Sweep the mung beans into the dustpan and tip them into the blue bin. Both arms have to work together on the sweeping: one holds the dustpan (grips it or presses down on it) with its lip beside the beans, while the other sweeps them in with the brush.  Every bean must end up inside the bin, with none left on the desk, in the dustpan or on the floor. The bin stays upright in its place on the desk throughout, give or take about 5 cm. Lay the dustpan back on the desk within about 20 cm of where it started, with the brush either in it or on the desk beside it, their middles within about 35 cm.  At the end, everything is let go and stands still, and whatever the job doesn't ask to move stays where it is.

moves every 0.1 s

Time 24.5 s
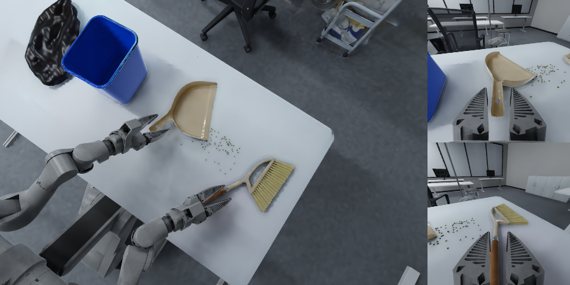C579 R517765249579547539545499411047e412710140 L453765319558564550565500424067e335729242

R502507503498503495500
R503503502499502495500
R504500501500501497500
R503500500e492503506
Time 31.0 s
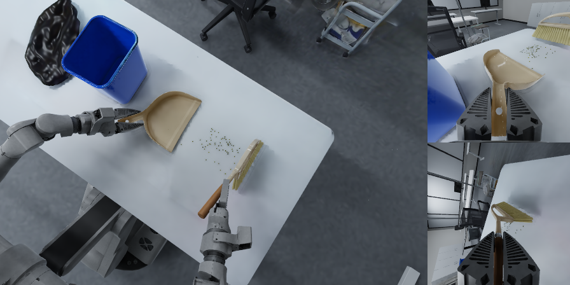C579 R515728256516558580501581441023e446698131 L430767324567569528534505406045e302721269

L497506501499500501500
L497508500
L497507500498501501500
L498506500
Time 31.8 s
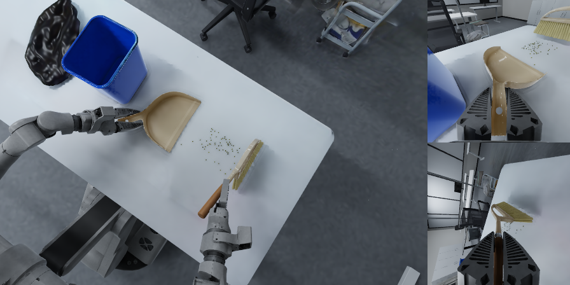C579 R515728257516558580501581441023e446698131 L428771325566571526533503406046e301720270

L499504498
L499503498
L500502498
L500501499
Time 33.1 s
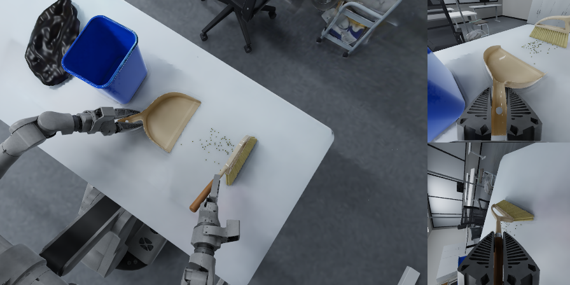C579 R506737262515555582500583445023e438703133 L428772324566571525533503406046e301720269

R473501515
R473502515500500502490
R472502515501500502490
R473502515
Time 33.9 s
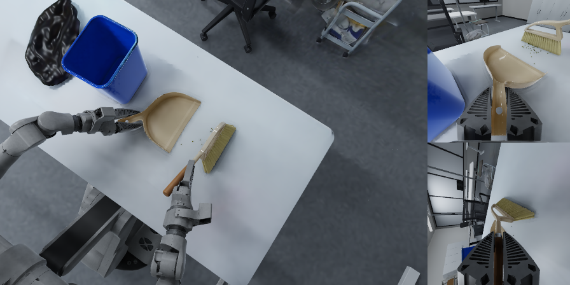C579 R484737275512553584496585447023e428707135 L428772324566571525533503406046e301720269

R474499517e494501500
R473500516501500502490
R476500512501499503490
R482499510502500503490
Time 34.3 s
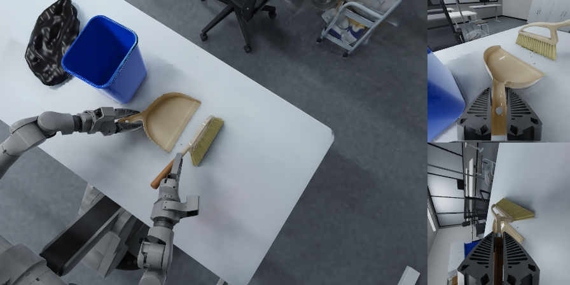C579 R474737280510552585493585448023e425707135 L428772324566571525533503406046e301720269

R484500508502500503490
R485499508502500504490
R485499508502500504490
R484499508502500504490
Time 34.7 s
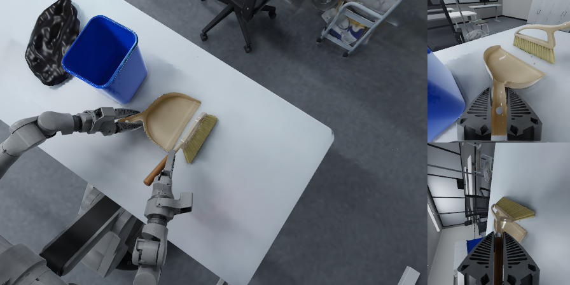C579 R467737283507550586488586451023e422708136 L428772324566571525533503406046e301720269

R491499504e498499499
R493499504502500501490e499498498
R490501504501500502490
R488502504501499502490
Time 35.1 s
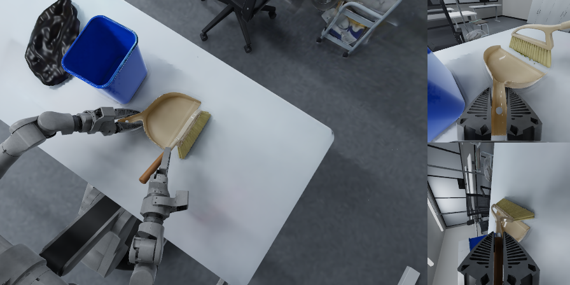C579 R463736285506548587486587453023e421707135 L428772324566571525533503406046e301720269

R494501502
R495501502500500501490
R493502502
R494502502500500502490
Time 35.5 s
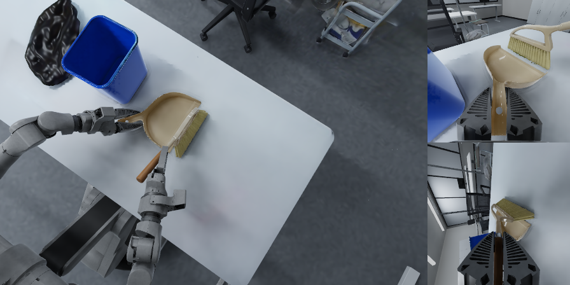C579 R461736286505548588485587454023e420707136 L428772324566571525533503406046e301720269

R495502502
R494502502501500502490
R495502502
R497503501
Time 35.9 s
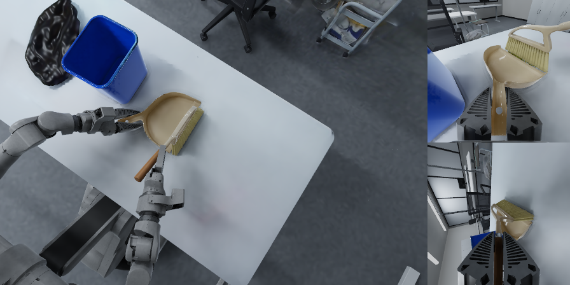C579 R459736287504546589483588455023e419708136 L428772324566571525533503406046e301720269

R498503500
R499503500
R499503500
R500503499
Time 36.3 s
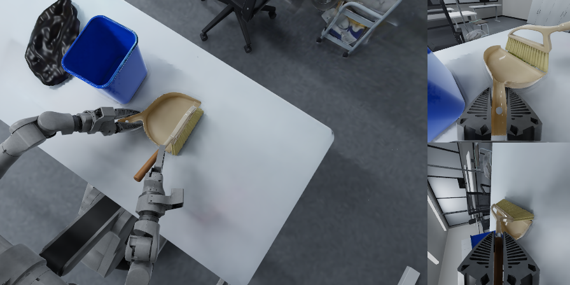C579 R459736287504546589483588455023e419708136 L428772324566571525533503406046e301720269

R500503499
R500503499
R500502499
R500502499
R500502499
R500502499
R500502500
R500502500
R500502499
R501502499
R501502499
R503502501501500503490
R506501503502499505490
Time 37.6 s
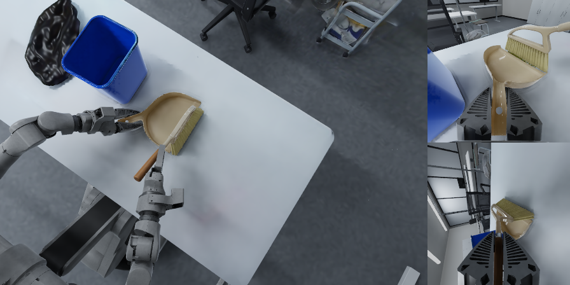C579 R459736288502545589481588456023e419708136 L428772324566571525533503406046e301720269

R508501504503499505490
R509500505503500505490
R508500505503500505490
R509500505503500505490
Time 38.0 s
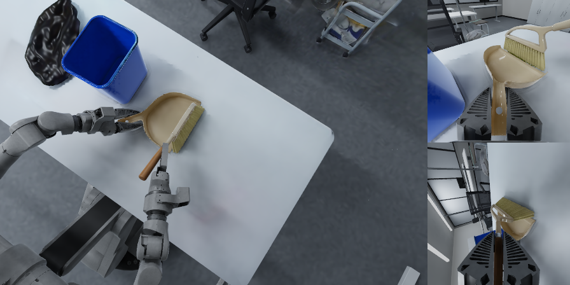C579 R461736289499542591474588459023e422710138 L428772324566571525533503406046e301720269

R506500500503500505490
R504499495503500504490
R502500491503500505490
R500500490503499505490
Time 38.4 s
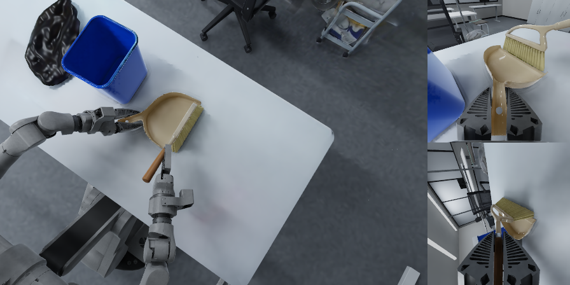C579 R463736288496538592468587463023e422709137 L428772324566571525533503406046e301720269

R500501491503499505490
R499501491503500505490
R502501496503500505490
R505500500503500505490
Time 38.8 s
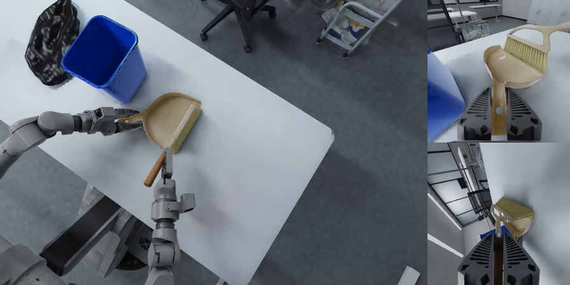C579 R463737285493534594462586466023e422708136 L428772324566571525533503406046e301720269

R509500503502500503490
R510499504502501503490
R510499505502501503490
R509499505503500503490
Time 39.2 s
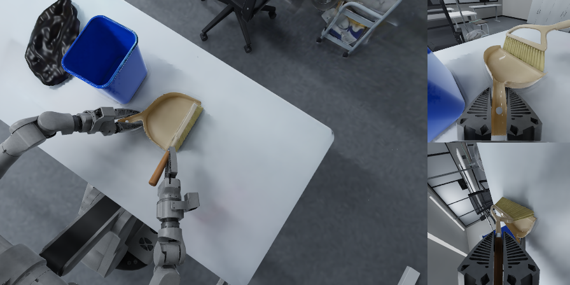C579 R466737287493531595458585469023e424710138 L428772324566571525533503406046e301720269

R504499501502500503490
R500499496502500503490
R498499494
R499498494502500502490
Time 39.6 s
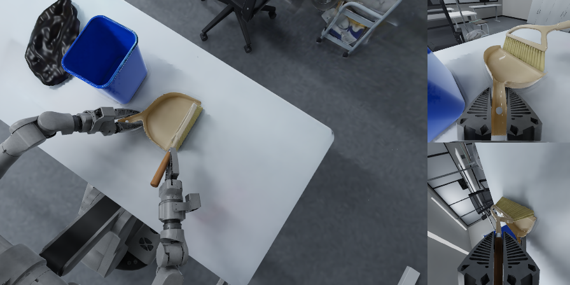C579 R466737286491529595456584470023e424710138 L428772324566571525533503406046e301720269

R499498495
R499498494
R499498494501500502490
R499498495
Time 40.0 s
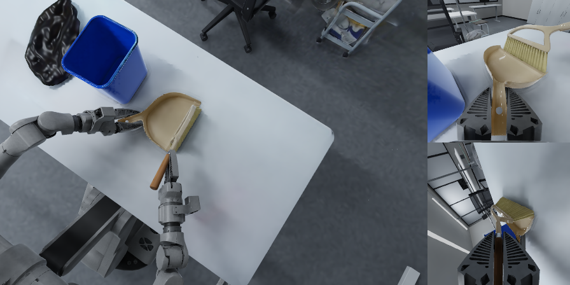C579 R466737284491528596454584471023e423709137 L428772324566571525533503406046e301720269

R499498497
R500498498
R500498499
R501498500
R501498500
R501498500
R500498500
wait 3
R501498503
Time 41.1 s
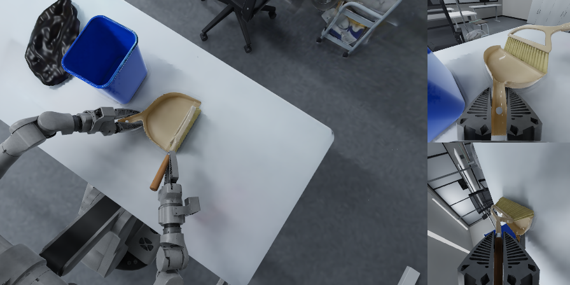C579 R466737283491528596454584471023e423709137 L428772324566571525533503406046e301720269

R503498505
R504498507
R504500508
R503501508
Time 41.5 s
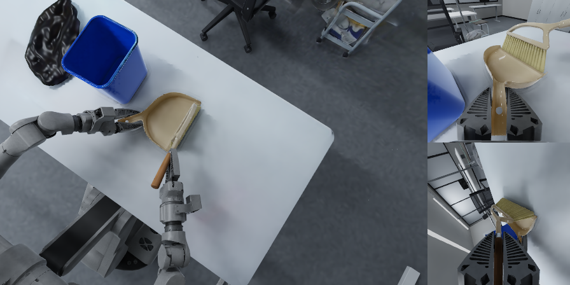C579 R467736285491527596454584472023e424710138 L428772324566571525533503406046e301720269

R504501508
R501502503
R498502498
R496502495
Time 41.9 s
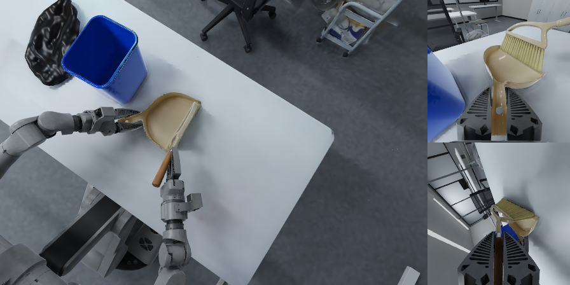C579 R468736286491527596453584472023e425710138 L428772324566571525533503406046e301720269

R495502494
R495502496
R496502496
R496503495
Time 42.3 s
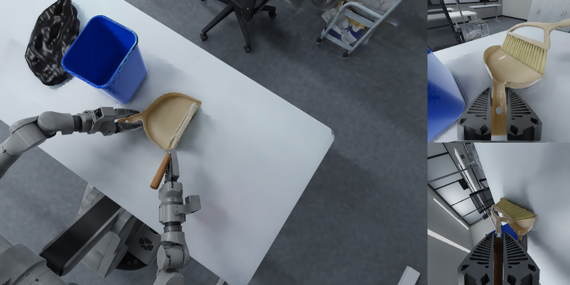C579 R466736284491527596453584472023e423709137 L428772324566571525533503406046e301720269

R496503495
R497502497
R499501499
hold
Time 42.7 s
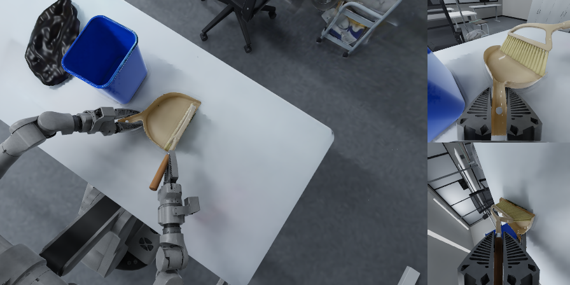C579 R466736283491527596453584472023e422708136 L428772324566571525533503406046e301720269

hold
hold
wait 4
R501501503
R502501505
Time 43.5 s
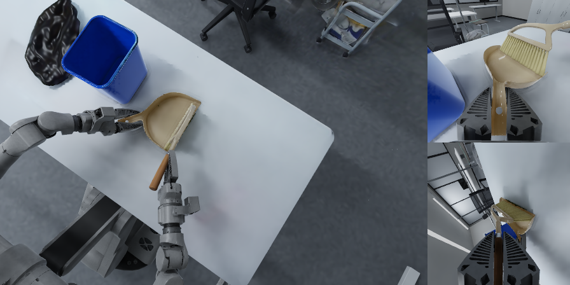C579 R466736284491527596454584472023e423709137 L428772324566571525533503406046e301720269

R503500507
R504500508
R504500508
R503500508501500501490
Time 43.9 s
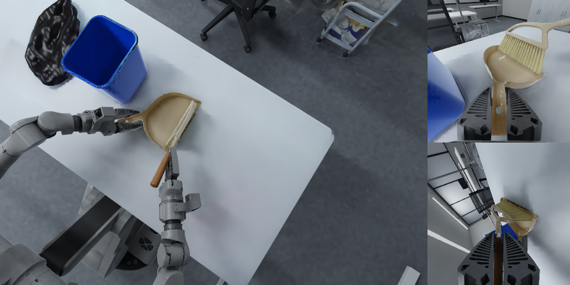C579 R467736286490527596454584471023e424710138 L428772324566571525533503406046e301720269

R499500503
R495499499500500500490
R492499496
R491498496499500499490
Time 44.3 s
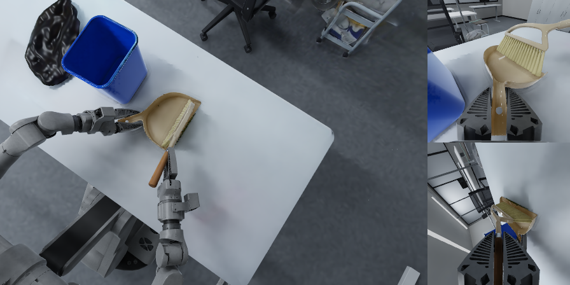C579 R464736286490528595455584470023e423710138 L428772324566571525533503406046e301720269

R492496503499501498490
R493494509498501497490
R491492509498501496490
R492488508498501494490
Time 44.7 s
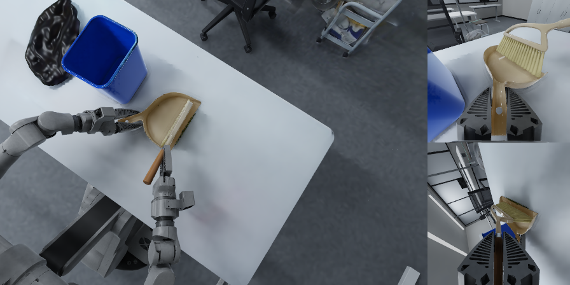C579 R461735288493532594460586467023e422709137 L428772324566571525533503406046e301720269

R495482505495501491490
R498477502493501487490
R511481495493501486490
R520489489494501487490
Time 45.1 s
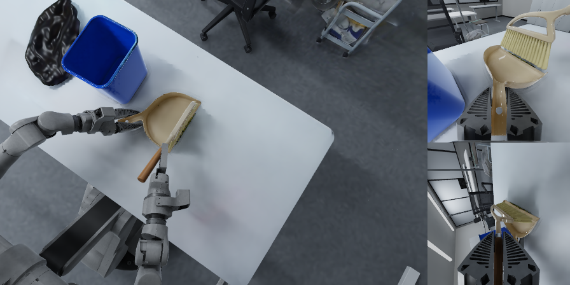C579 R463729287500542591476588459023e423709137 L428772324566571525533503406046e301720269

R520495489495501490490
R515497491496500492490
R513498493496500493490
R510498494497500495490
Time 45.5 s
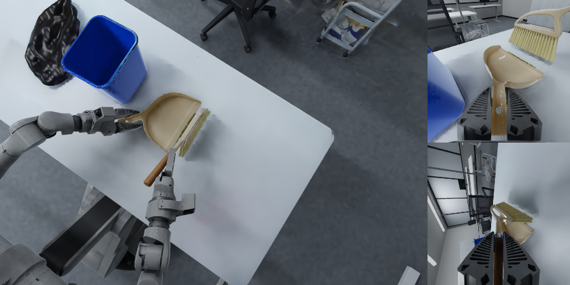C579 R470728283506548588486587453023e427707135 L428772324566571525533503406046e301720269

R508497496498500496490
R506498497499500497490e510492493
R505498498499500497490e511491492
R504498498
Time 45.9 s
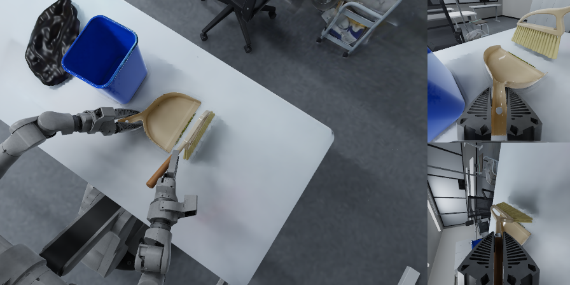C579 R473728281508550586490586451023e430705133 L428772324566571525533503406046e301720269

R504497498499500498490
R504497499
R503498499500500499490
R502498499500500499490e506493494
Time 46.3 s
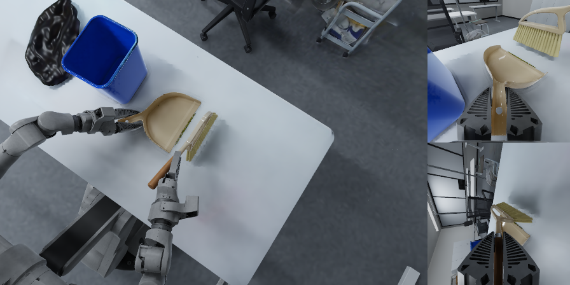C579 R474728280509551585492586449023e431704133 L428772324566571525533503406046e301720269

Re506493495
R500498501
R500497502
R500497502
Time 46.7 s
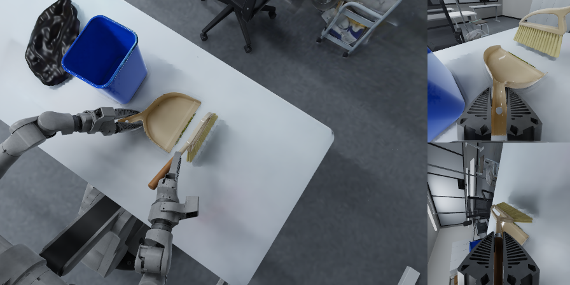C579 R474728280509552585493586449022e432703132 L428772324566571525533503406046e301720269

R500497502
hold
hold
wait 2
R489507507499501499490
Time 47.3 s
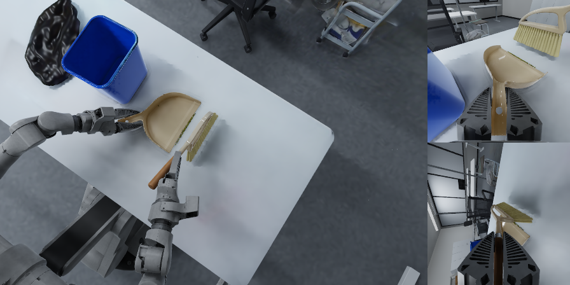C579 R473728281510551585492586449022e432703132 L428772324566571525533503406046e301720269

R479515513
R477515513
R487510508499501499490
R491509506
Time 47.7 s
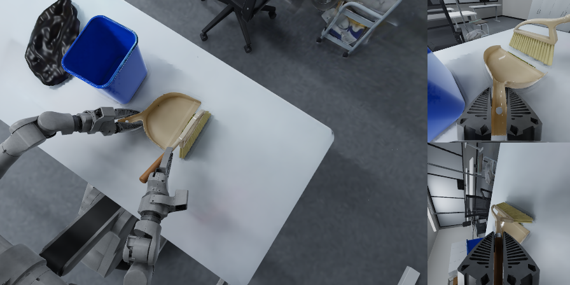C579 R466733285511552585492585448022e430705133 L428772324566571525533503406046e301720269

R492512506e502500500
R495511504e503499499
R496507503
R494505504
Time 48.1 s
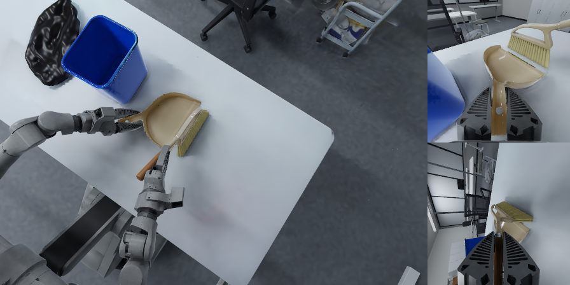C579 R463736287511552585493586449022e430705133 L428772324566571525533503406046e301720269

R494504504
R495503502
R497503501
R498502499500500502490
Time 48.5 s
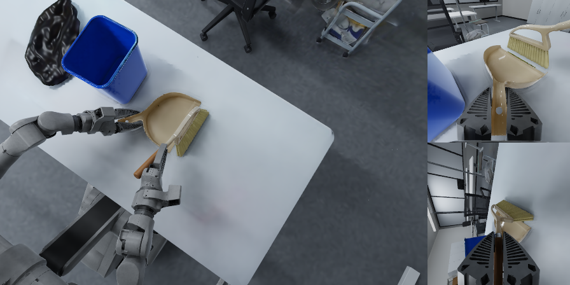C579 R461736288511552585492586449022e430706134 L428772324566571525533503406046e301720269

R498502498501500503490
R498502496502499504490
R498504495502499504490
R498505495501500504490
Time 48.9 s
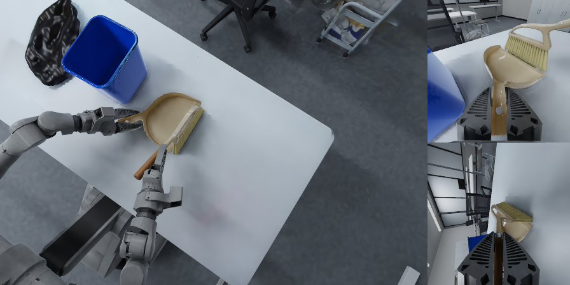C579 R460735288508549587488587452022e429704132 L428772324566571525533503406046e301720269

R497505495501500505490
R498504496501499505490
R498504496501499504490
R499504496
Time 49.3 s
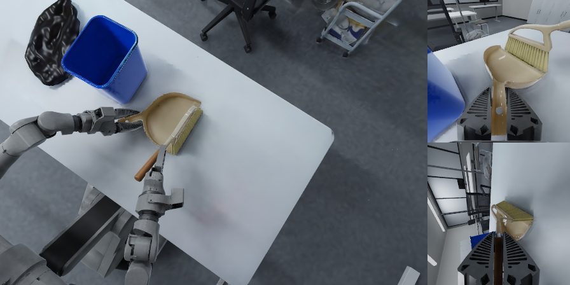C579 R460735287505547588483587454022e428703132 L428772324566571525533503406046e301720269

R499505497
R499505498
R499504498
R499504498
R499504498
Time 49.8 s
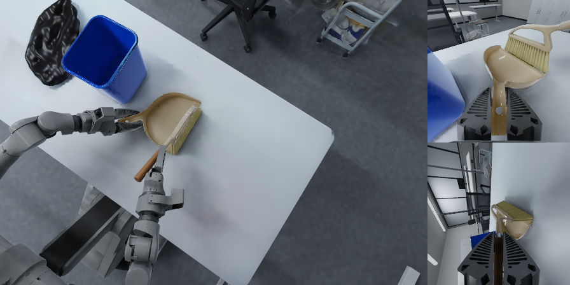C579 R460735287504547588483587454022e428703131 L428772324566571525533503406046e301720269

R500504498
R500503498
R500502499
R501502499
R501502499
R501502499
R501502499
R501502499
R501502499
R501502499
R501502499
R503502501501500503490
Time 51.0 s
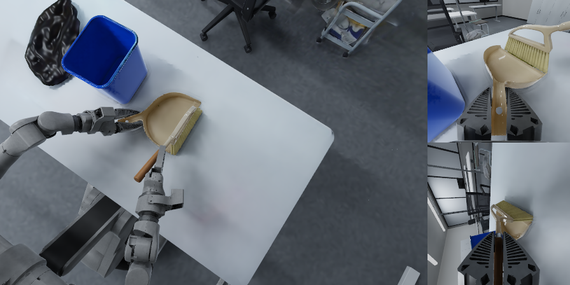C579 R459736287504547588482587454022e428703131 L428772324566571525533503406046e301720269

R506502503502500505490
R509502505503500505490
R510501505503500505490
R510501505503500505490
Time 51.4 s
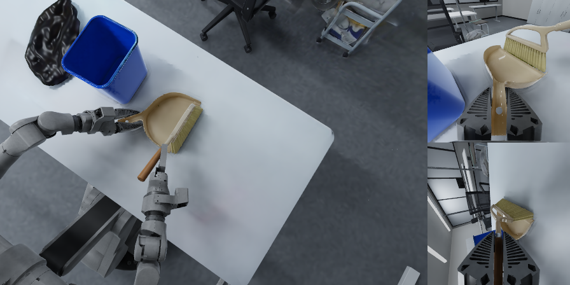C579 R461736288499543590475587458022e429704133 L428772324566571525533503406046e301720269

R510501505503501505490
R508500500503501504490
R506500495503500504490
R503501492503500504490
